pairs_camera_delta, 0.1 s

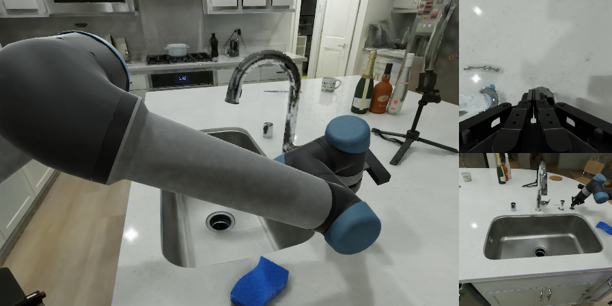R 300 135 668, 29 60 74, 21 72 -66, 1. Camera 487, -2 -87 -49

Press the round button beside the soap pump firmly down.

position x=+0 y=+4 z=+3 rotation rx=-0.1 ry=-0.1 rz=+0.1 grip=-1
